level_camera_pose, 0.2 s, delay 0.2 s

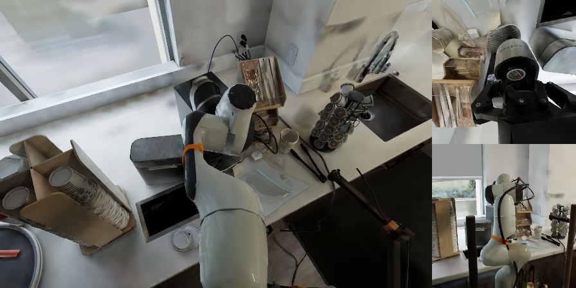R 19 653 542, -13 87 47, -96 0 -27, 62. Camera 958, 0 82 57, 100 0 0
R505663385487587547404500473062

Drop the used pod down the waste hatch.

R504663386487587548404500473062
